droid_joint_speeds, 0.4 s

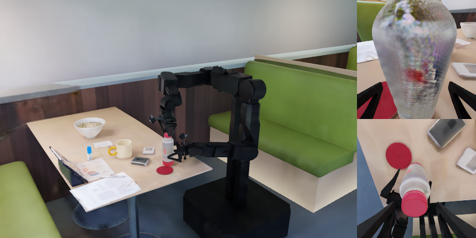R joints -91 -5 96 -68 -111 -75 71, 608 72 196, 2 -1 -100, -6 -100 1, 62. L joints 6 -5 -11 95 8 -15 -18, 600 77 70, 89 -45 -13, -45 -89 0, 99. Torso joints 100. Base. Camera 1416 1518 879, -49 -80 -34, -85 52 0

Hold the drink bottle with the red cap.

[0.03, 0.00, 0.00, 0.00, 0.01, 0.00, -0.02, 0.36, 0.01, 0.02, 0.00, 0.00, 0.00, 0.00, 0.00, 0.00, 0.000, 0.000, 0.000, 0.000]
